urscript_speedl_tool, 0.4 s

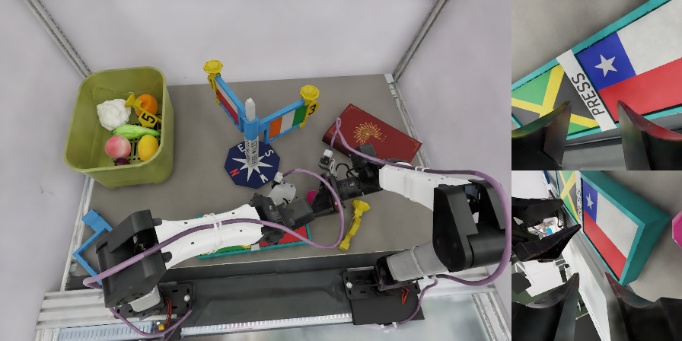R 150 724 235, -89 45 -12, 44 89 9, 30. L 3 745 202, -6 89 46, 91 24 -35, 54. Camera 816, -1 89 45, 100 1 0

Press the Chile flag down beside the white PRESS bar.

speedl(in_tool([-0.002, 0.005, 0.001, 0.00, 0.01, 0.01]), a=5) # right
rq_move(170) # right
speedl(in_tool([-0.009, 0.008, 0.000, 0.02, -0.01, 0.01]), a=5) # left
rq_move(99) # left
